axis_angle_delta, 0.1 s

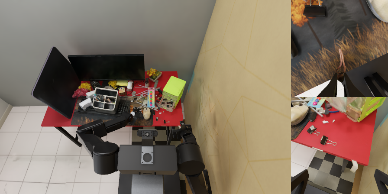R 310 -229 115, 74 26 -62, 33 -94 0, 99. L 391 136 45, 17 -13 -98, -47 -88 4, 9. Camera -183 -16 1323, 54 3 -84, 1 -100 -3

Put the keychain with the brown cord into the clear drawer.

right position: 0.0 0.0 0.0; rotation: -0.49 0.81 0.34 0.1; gripper: 9.8
left position: 1.4 0.6 2.8; rotation: -0.13 -0.86 -0.49 5.4; gripper: 0.2
